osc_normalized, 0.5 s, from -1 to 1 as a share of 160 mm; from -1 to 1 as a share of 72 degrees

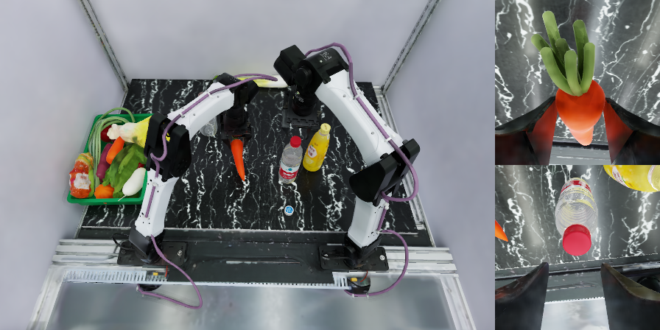R 287 -121 268, 29 -4 -96, -11 -99 1, 49. L 354 59 116, 14 3 -99, 11 -99 -1, 41. Camera -198 8 884, 52 1 -85, 2 -100 0

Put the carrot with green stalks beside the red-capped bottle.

[0.000, 0.000, 0.000, 0.000, 0.000, 0.000, -0.13, 0.027, -0.277, -0.212, 0.005, -0.009, -0.002, 1.00]
